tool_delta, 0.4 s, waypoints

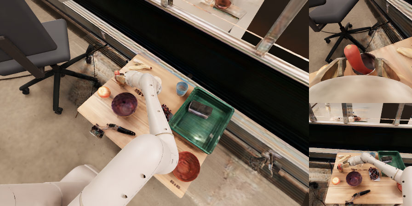R -199 747 572, -67 43 60, 74 28 62, 76. Camera 876, 0 89 45, 100 0 0

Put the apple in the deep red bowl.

R521440491487453488543
